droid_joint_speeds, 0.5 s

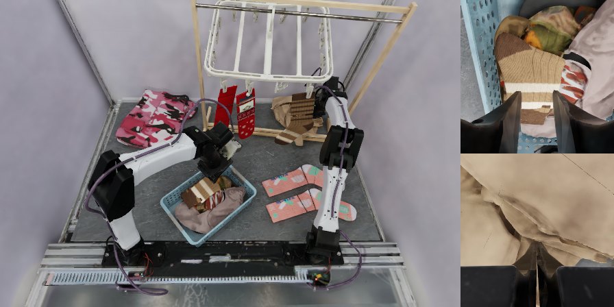R joints -11 144 134 -45 -16 -19, 590 -379 70, 58 19 -79, 25 -97 -5, 0. L joints -46 100 82 -55 0 0, 244 45 118, 19 -21 -96, -72 -69 1, 31. Camera -193 1 891, 57 -2 -82, -1 -100 2

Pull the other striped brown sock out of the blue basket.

[0.00, -0.01, -0.02, 0.01, -0.01, 0.00, 1.00, 0.00, 0.00, 0.00, 0.00, 0.00, 0.00, 0.65]
